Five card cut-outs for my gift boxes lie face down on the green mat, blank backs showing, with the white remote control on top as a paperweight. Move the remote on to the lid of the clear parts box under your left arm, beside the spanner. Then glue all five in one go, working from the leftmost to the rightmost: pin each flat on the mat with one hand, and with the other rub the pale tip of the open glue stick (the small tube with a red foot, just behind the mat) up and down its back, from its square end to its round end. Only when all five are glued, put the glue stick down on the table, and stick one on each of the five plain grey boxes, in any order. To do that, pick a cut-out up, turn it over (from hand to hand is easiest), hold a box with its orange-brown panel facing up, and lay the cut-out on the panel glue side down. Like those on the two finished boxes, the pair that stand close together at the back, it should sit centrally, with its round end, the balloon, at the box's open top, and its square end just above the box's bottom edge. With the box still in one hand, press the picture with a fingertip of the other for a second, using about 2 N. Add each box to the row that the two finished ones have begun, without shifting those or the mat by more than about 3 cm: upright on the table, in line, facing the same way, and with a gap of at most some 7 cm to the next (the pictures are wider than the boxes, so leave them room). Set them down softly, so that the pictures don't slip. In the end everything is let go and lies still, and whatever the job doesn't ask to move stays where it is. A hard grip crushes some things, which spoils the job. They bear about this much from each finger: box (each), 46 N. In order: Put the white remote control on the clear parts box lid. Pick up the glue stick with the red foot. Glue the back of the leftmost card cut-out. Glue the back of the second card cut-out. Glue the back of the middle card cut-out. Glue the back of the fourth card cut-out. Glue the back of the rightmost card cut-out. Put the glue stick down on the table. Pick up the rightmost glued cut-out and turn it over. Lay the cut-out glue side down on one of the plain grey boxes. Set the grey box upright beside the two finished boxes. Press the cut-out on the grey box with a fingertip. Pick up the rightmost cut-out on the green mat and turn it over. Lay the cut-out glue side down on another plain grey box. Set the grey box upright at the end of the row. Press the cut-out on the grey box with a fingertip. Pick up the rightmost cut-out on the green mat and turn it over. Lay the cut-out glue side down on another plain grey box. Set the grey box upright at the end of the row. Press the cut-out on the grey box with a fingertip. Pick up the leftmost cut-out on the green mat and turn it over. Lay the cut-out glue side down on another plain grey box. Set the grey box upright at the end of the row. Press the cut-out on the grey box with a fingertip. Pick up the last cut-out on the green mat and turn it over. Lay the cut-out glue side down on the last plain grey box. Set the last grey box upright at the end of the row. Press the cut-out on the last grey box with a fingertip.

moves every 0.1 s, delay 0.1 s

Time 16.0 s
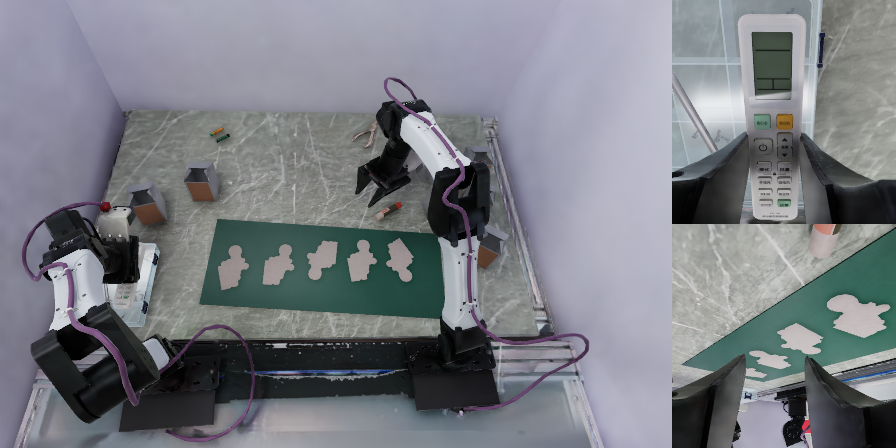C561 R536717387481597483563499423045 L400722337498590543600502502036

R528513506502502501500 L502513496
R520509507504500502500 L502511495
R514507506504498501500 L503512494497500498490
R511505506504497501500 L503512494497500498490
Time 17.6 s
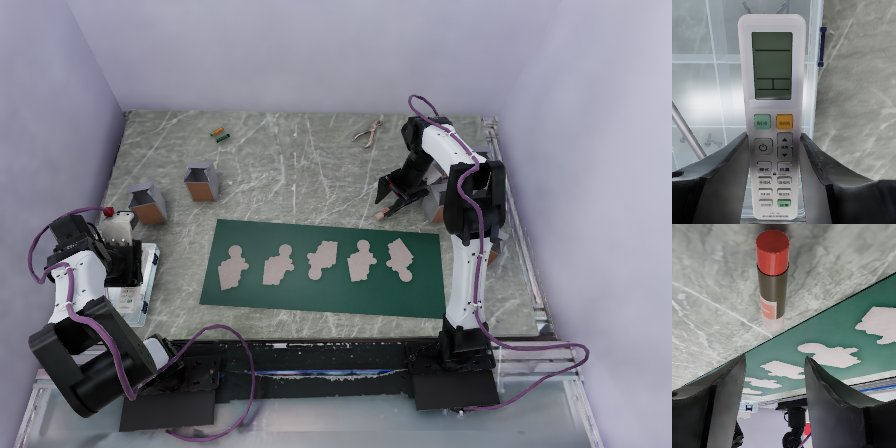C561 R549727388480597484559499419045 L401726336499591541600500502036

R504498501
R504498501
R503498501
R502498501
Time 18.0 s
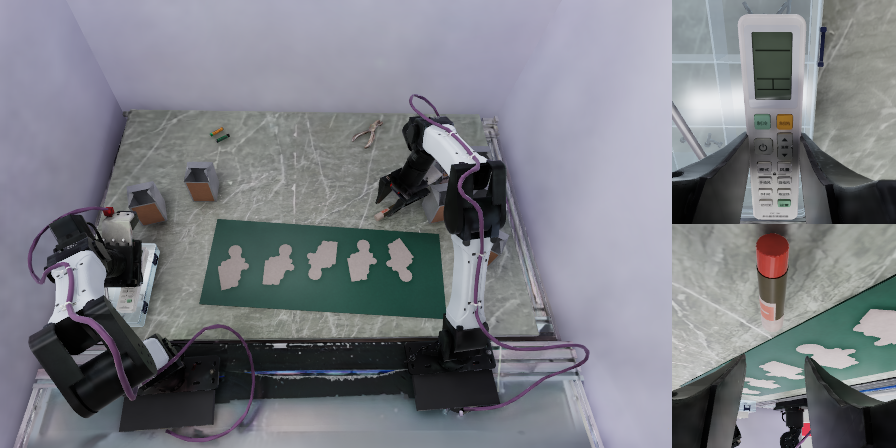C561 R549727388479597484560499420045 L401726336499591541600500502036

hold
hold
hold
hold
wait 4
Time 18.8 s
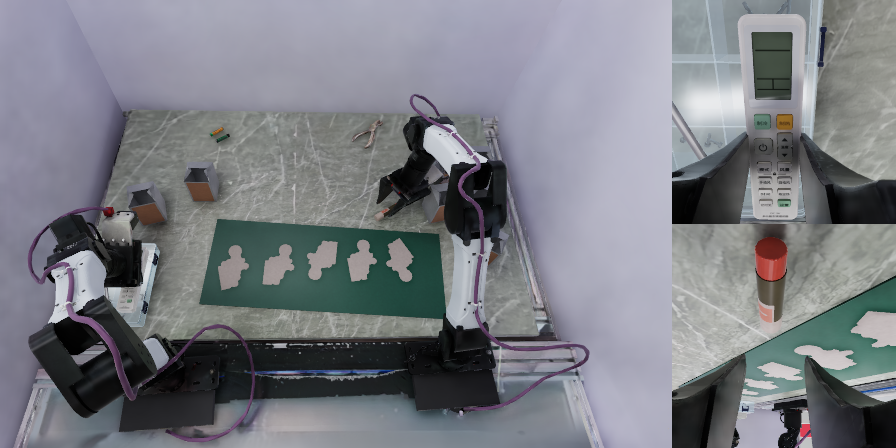C561 R550727388480597484561500421045 L401726336499591541600500502036

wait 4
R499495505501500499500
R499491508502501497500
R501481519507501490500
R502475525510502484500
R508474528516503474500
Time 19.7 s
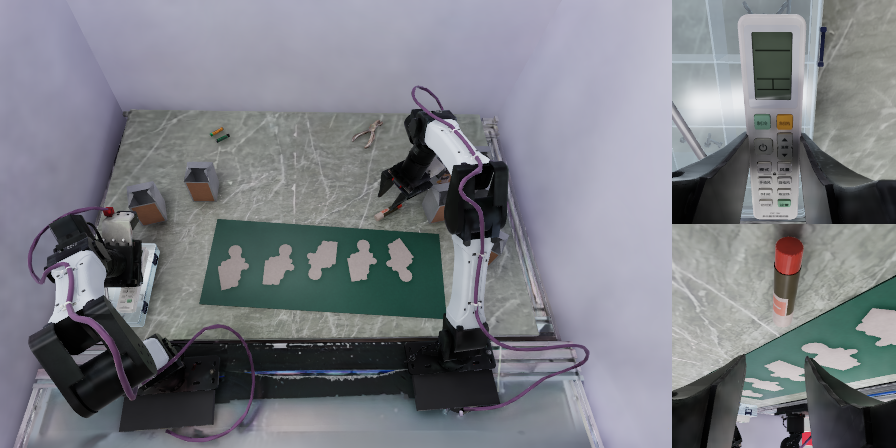C561 R551722392483598490560502420045 L401726336499591541600500502036

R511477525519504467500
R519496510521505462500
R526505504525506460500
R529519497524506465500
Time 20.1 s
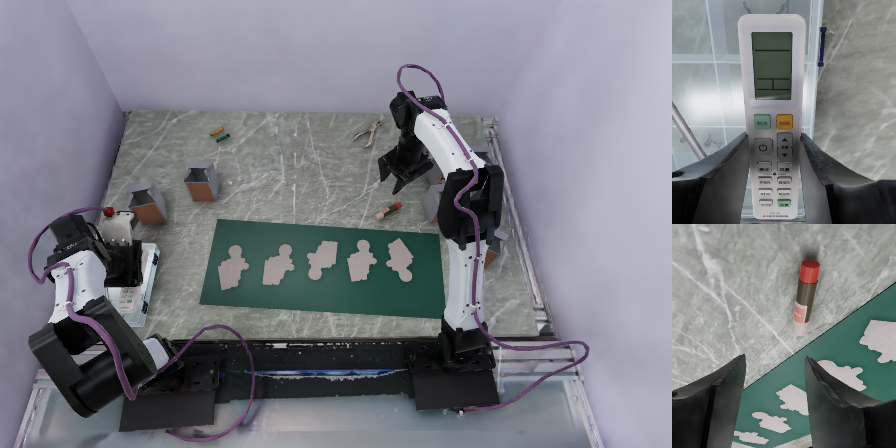C561 R552716398506600506561501421045 L401726336499591541600500502036

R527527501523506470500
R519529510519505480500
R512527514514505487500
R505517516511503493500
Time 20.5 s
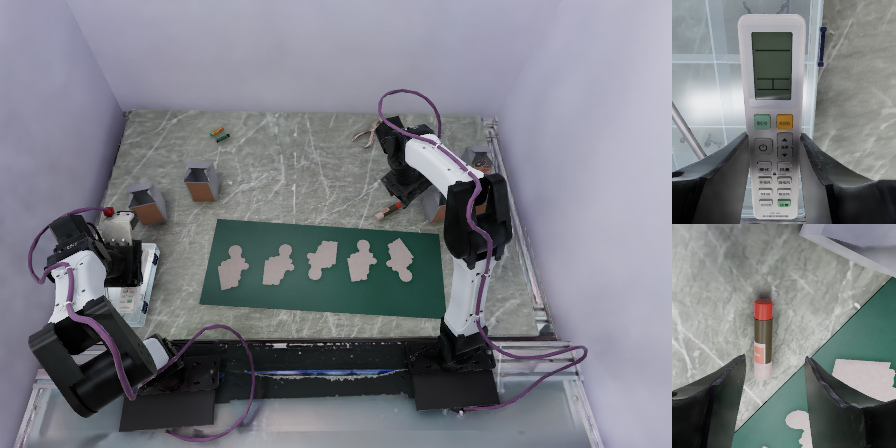C561 R560722392537591521558495419045 L401726336499591541600500502036

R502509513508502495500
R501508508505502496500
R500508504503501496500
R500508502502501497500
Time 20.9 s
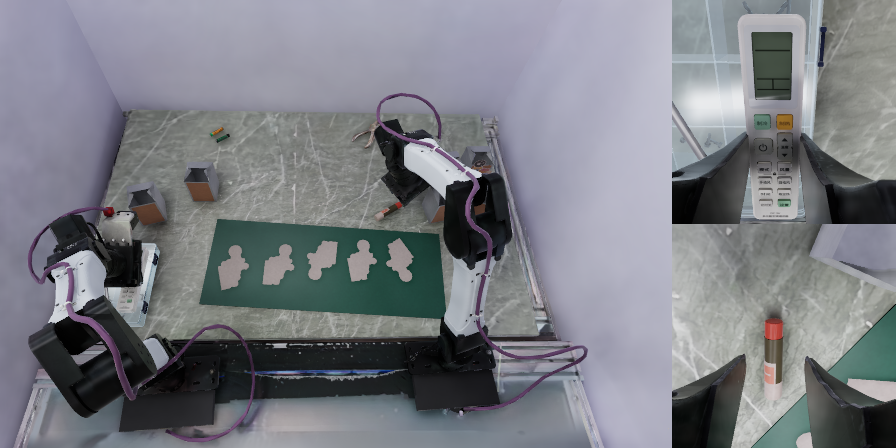C561 R561723395539588527557499418045 L401726336499591541600500502036

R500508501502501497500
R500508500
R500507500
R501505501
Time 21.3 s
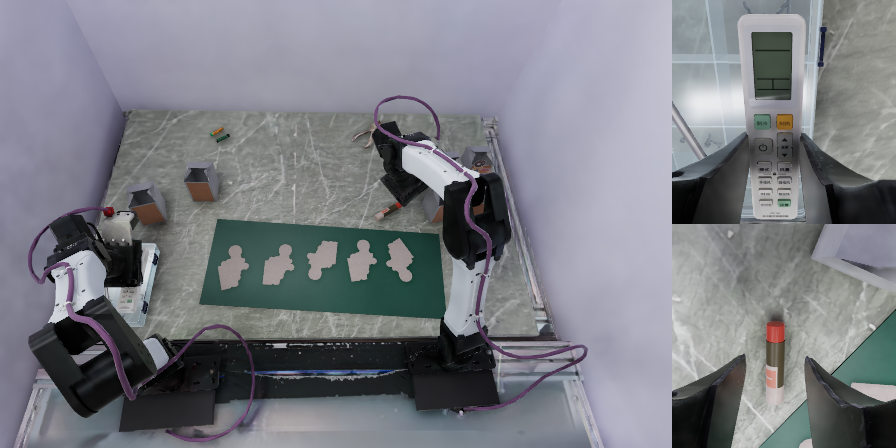C561 R560724396541587528557500418045 L401726336499591541600500502036

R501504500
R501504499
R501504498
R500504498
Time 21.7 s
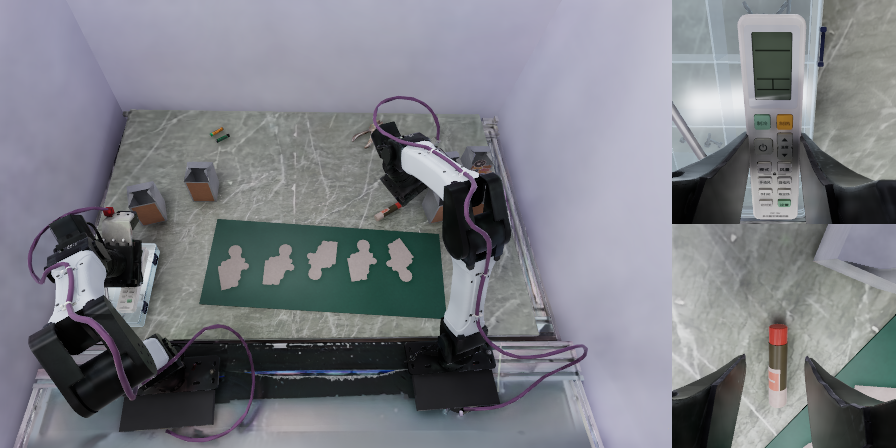C561 R560724396542586529556501417045 L401726336499591541600500502036

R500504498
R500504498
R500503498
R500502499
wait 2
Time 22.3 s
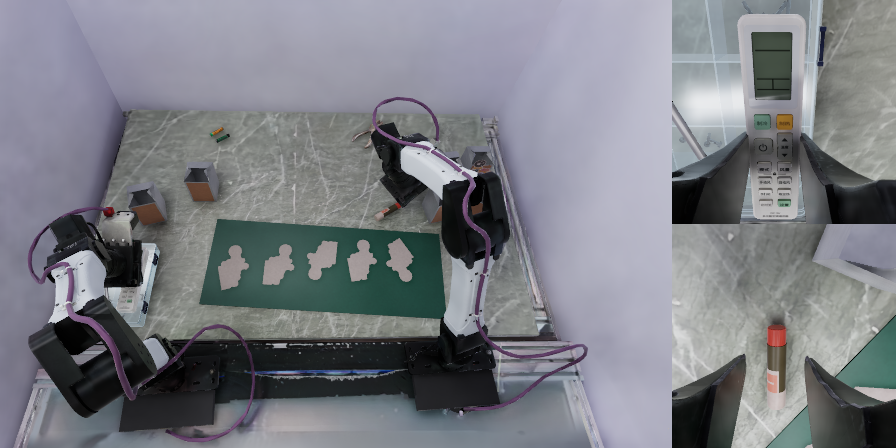C561 R561725396542586528556500417045 L401726336499591541600500502036

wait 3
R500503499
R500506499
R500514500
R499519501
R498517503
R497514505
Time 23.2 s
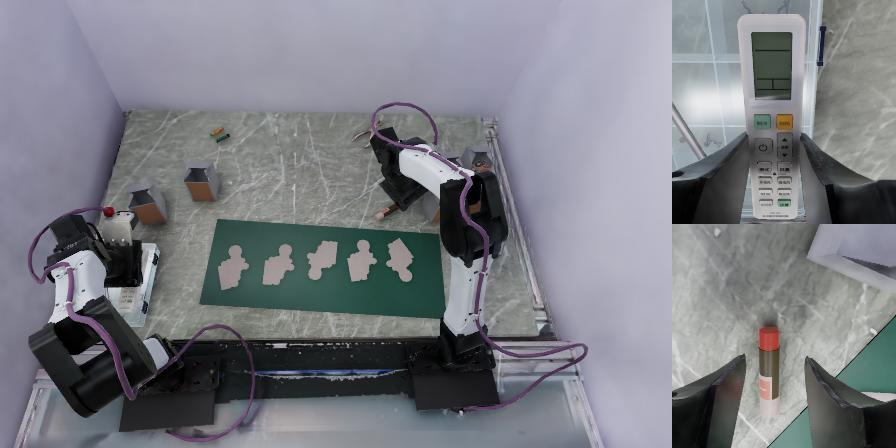C561 R561730394543586526556497417045 L401726336499591541600500502036

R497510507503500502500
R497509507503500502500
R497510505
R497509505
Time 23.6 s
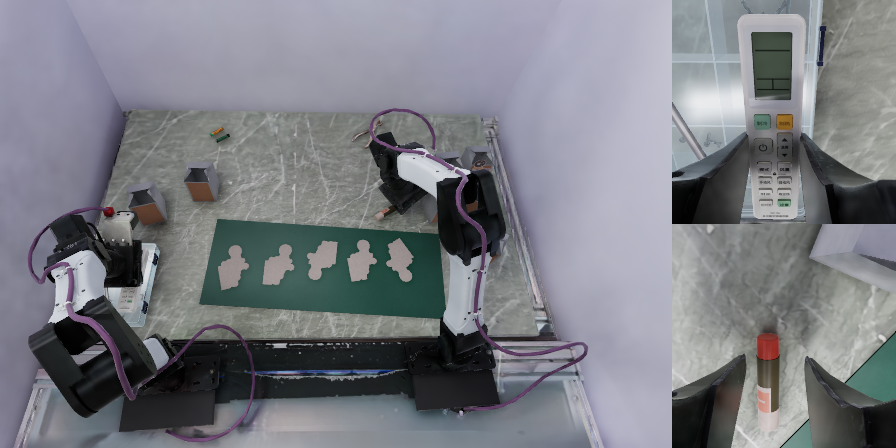C561 R561733395543586526556498417045 L401726336499591541600500502036

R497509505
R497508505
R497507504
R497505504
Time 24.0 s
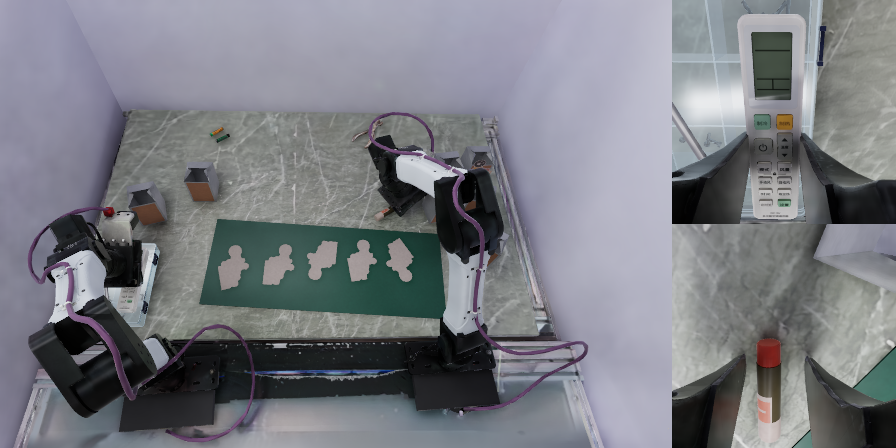C561 R561736395543586527556498417045 L401726336499591541600500502036

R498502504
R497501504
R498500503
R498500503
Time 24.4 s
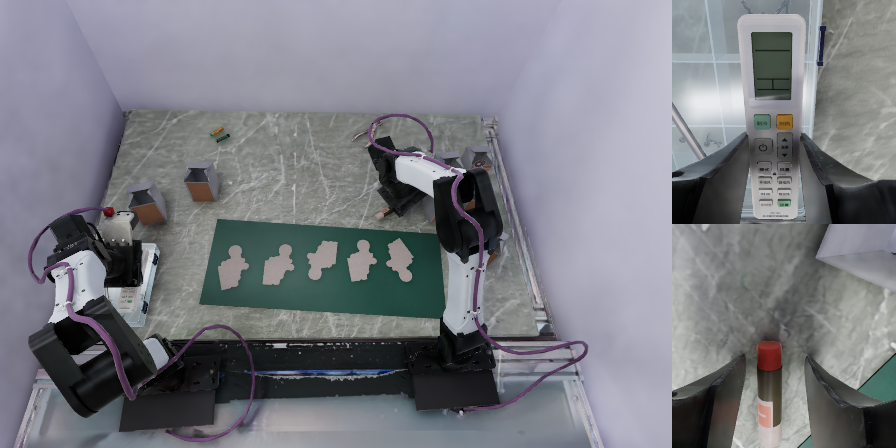C561 R561737395543586527556498417045 L401726336499591541600500502036

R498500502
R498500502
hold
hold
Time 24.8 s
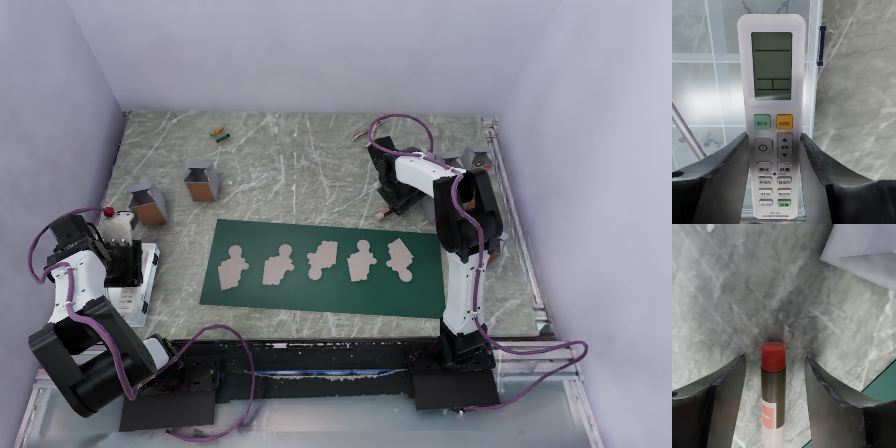C561 R561737396542586528556499417045 L401726336499591541600500502036

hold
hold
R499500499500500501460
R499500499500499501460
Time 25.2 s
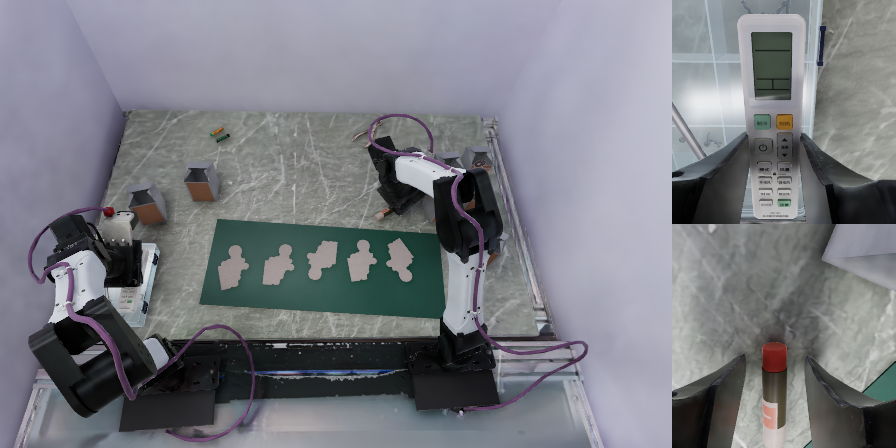C561 R560737396542586528556500417038 L401726336499591541600500502036

R499500499500499500469
R499500499500500500484
R499500499500500500484
R500500499500500500484
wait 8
R501489504 L500500500501500500514
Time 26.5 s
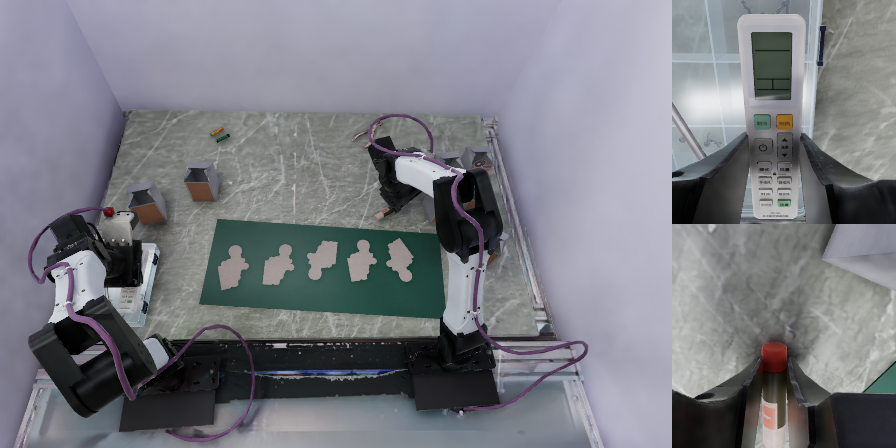C561 R560737396542586528556500417017 L401726336499591541600500502036

R503478509 L500500500501500500513
R501464504 L500500500500500500511
R499451500
R499458497
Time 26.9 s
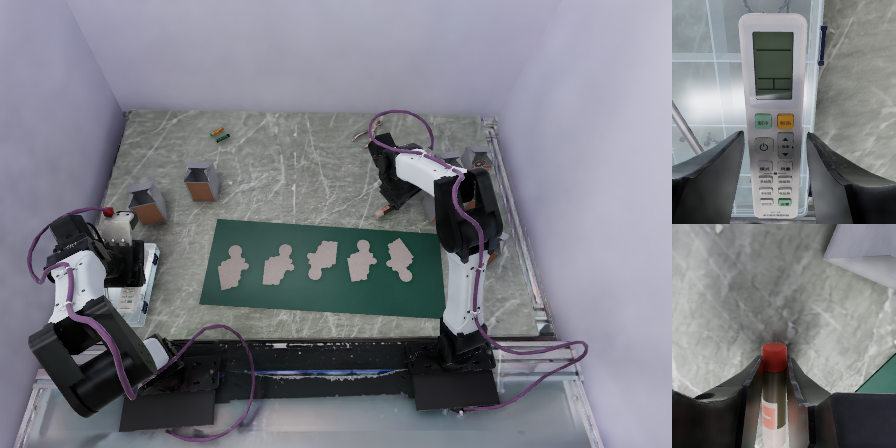C561 R560734397542587528556499417017 L401726336499591541600500502048

R501465497
R500473501 L500495500
R499480503 L500490500
R492478502504497506490 L502479500
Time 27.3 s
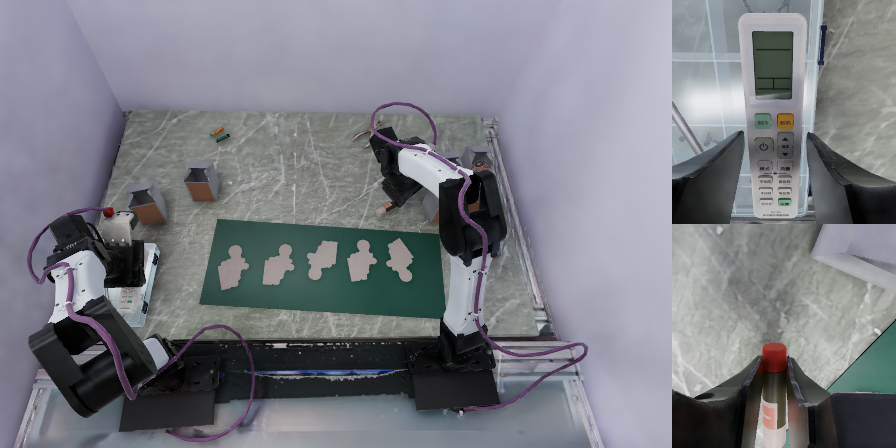C561 R560729395542587526556498417017 L401726336499591541600500502048

R484477500505494510490 L502469501501500499500
R469475493507488520490 L514461502500501494495
R458479484506482527490 L526459502499501487495
R445482477507475535490 L551463504496501475500
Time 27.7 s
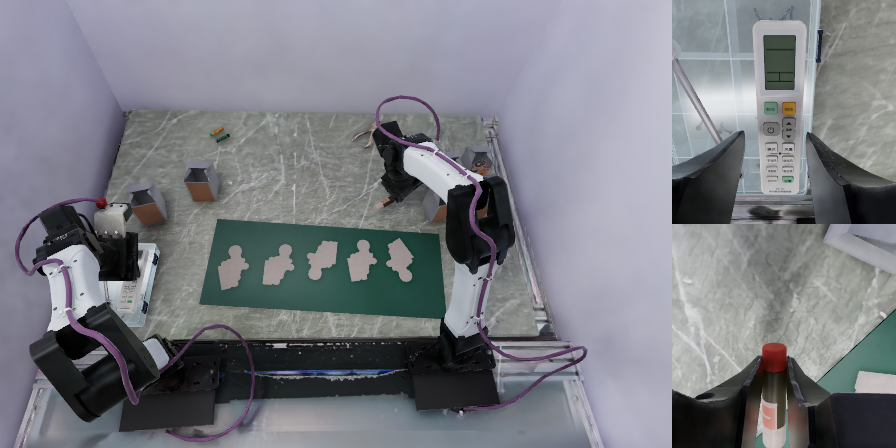C561 R556722394532589532559507420017 L400717337499591542600500502045

R434480479509471541490 L572467505494502464500
R427477480511468546490 L589472507492502454500
R422474481512467548490 L596474506490501448500
R419472480513466549490 L600474507490500445500
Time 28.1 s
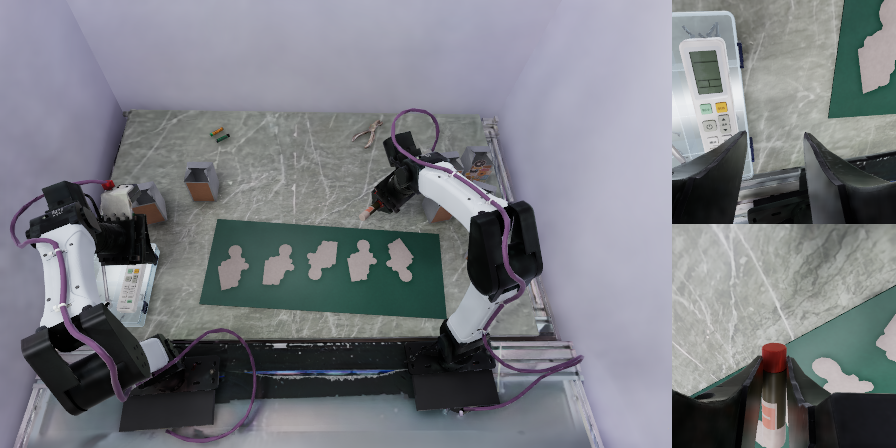C561 R541717384490592539567535435018 L416707341524589538597475499044

R419468479514466550490 L602471509490500443500
R419464478515465551490 L602469512491500443500
R420459477516466553490 L601469514491500442500
R421455476517466554490 L599473515491500441500
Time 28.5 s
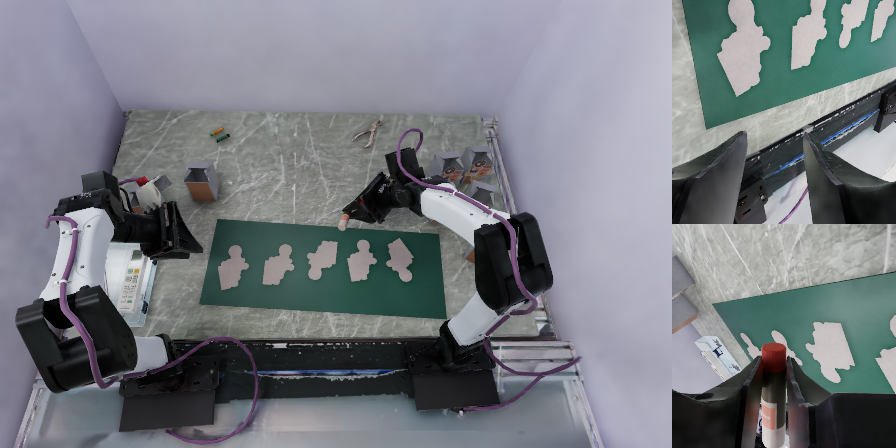C561 R521713376443574535560567456018 L443701344563572530575434501044

R423454474516467555490 L597474517491500441500
R430458474515468551490 L588474520493500444500
R439459473514470548490 L580470523495501447500
R453460476514475542490 L569470522498502453500
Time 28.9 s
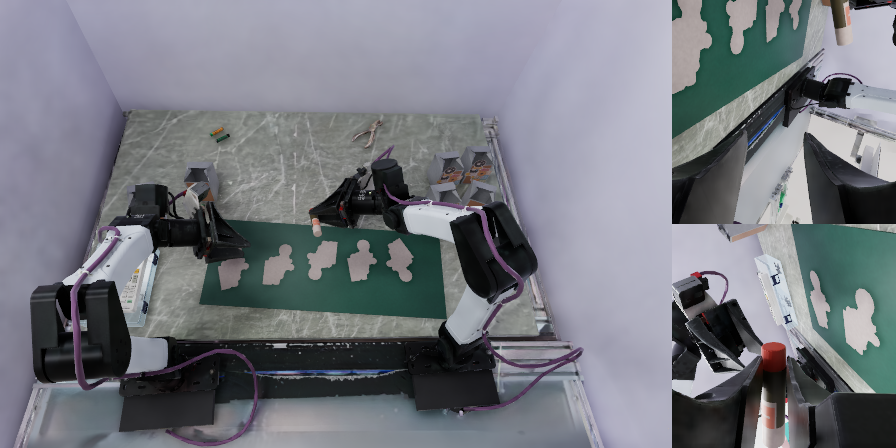C561 R502707370412542523536589473018 L466701346586544525543410510044

R464463478513479536490 L566472515498504456500
R479470482512485526490 L556473505499505462500
R491475488510490518490 L546472497501506468500
R499477494510495512490 L537471491503506473500
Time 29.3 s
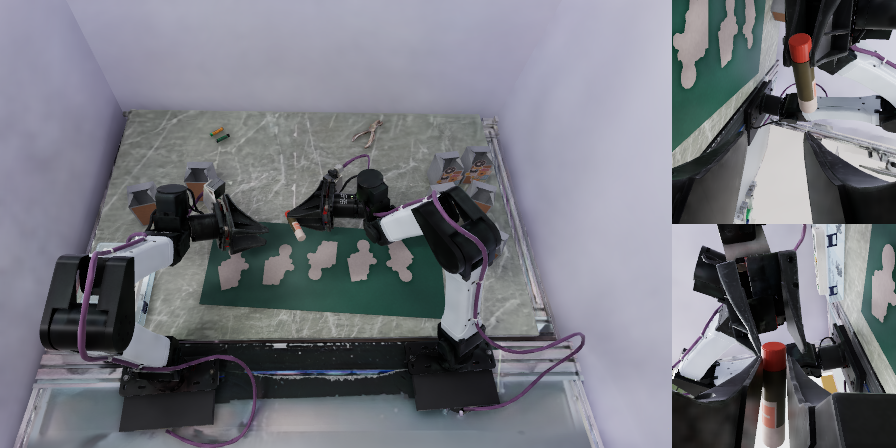C561 R488701365401511507509598482018 L477701355593523528520403515044

R501484497508497508490 L527471487504506478500
R502492498506497505490 L518473487505505484500
R502495498505498504490 L509476489505504489500
R502497499504498503490 L503481493505503494500
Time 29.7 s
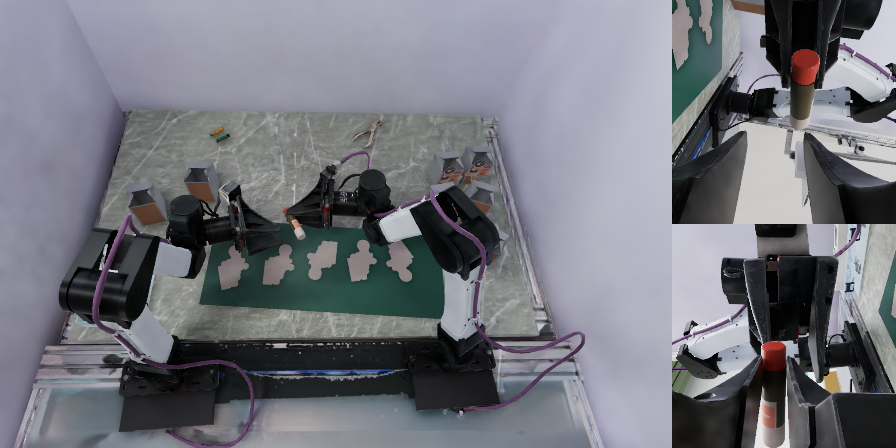C561 R488696364400504504503599486018 L485698354596508526504401516044

R501499500503499502490 L502489493504503496500
L502494492502503498500
R500502501 L502497492502503498500
L501499493
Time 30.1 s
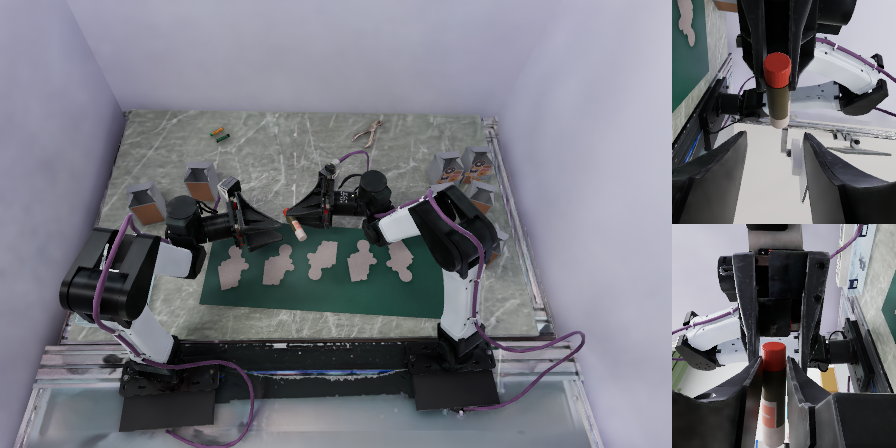C561 R488696363400501502501599489018 L485694354596503526500401512044

L501500494
L501501497
L501502499
L500503500
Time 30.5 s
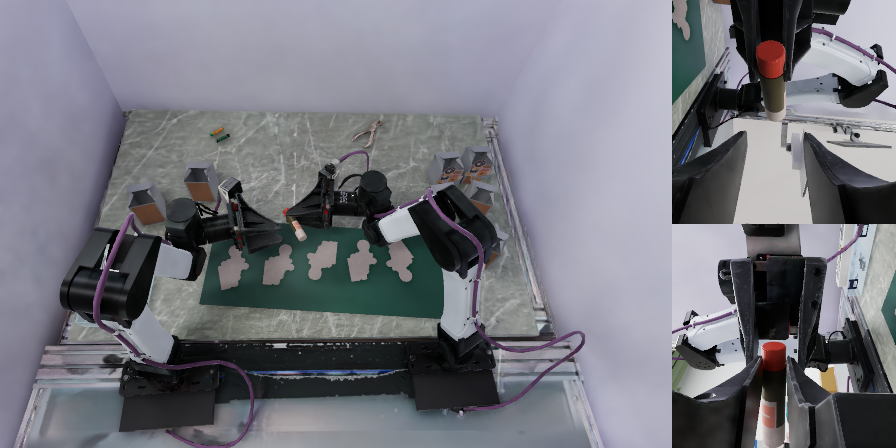C561 R488696363400501502501599489018 L485693352597502524499401511044

L500503501
hold
hold
hold
